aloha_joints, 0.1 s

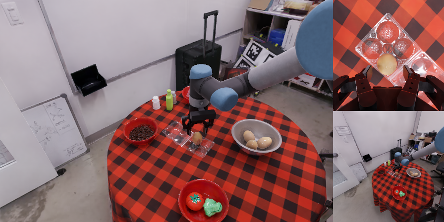R joints -192 -43 87 -135 -90 -158, 703 -12 72, 0 0 -100, 56 83 0, 58. Camera 266 503 712, 61 -49 -62, -65 -76 -4
[-3.350, -0.744, 1.527, -2.350, -1.570, -2.755, 0.69]

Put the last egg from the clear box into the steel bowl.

[-3.353, -0.712, 1.530, -2.384, -1.571, -2.756, 0.69]
